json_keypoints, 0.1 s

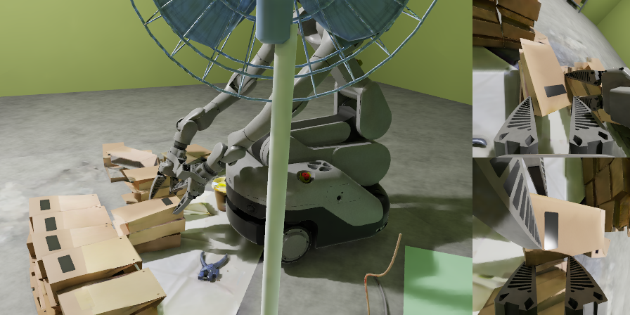R 591 -211 156, 40 5 -91, 91 8 40, 82. L 547 -112 187, 47 -51 -72, -19 -86 48, 101. Camera 862 1410 936, -33 -88 -34, -93 36 0
{"right": {"points": [543.3, -216.7, 266.0, 544.8, -215.4, 135.6, 637.9, -206.9, 176.8]}, "left": {"points": [491.0, -51.1, 273.5, 535.4, -164.1, 216.0, 558.6, -60.7, 157.8]}}

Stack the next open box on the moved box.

{"right": {"points": [543.2, -219.6, 267.0, 545.0, -218.4, 136.7, 637.8, -210.2, 177.8]}, "left": {"points": [493.2, -45.1, 274.6, 538.4, -157.1, 216.2, 561.5, -53.8, 159.4]}}
